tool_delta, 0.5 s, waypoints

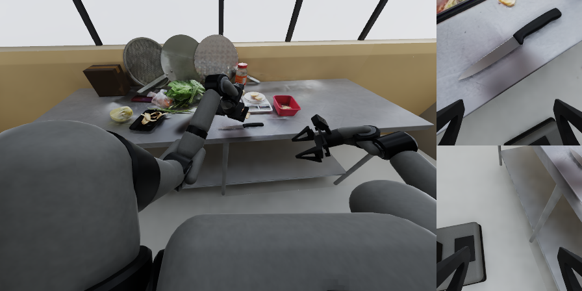R 308 397 371, -80 58 17, 21 0 98, 89. L 70 369 543, 27 82 51, 89 0 -46, 89. Base. Camera 523, 0 72 69, 100 0 0

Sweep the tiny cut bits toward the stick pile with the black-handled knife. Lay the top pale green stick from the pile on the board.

R500500500500500500500 L500500500500500500499 B521513494
